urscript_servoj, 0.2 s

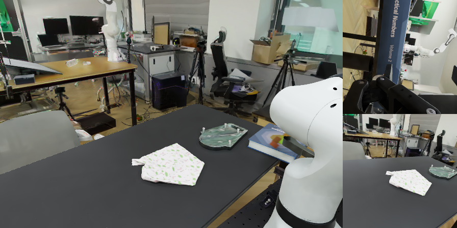R joints -108 59 7 -96 63 88 -72, 159 -527 72, 98 20 -7, 5 14 99, 86. Camera -120 472 580, 72 -56 -41, -61 -79 0
servoj([-1.8768, 1.0321, 0.1289, -1.6791, 1.1036, 1.5446, -1.2565])
rq_move(1)

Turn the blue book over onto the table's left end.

servoj([-1.8817, 1.1393, 0.1211, -1.6158, 1.1184, 1.5281, -1.2036])
rq_move(0)
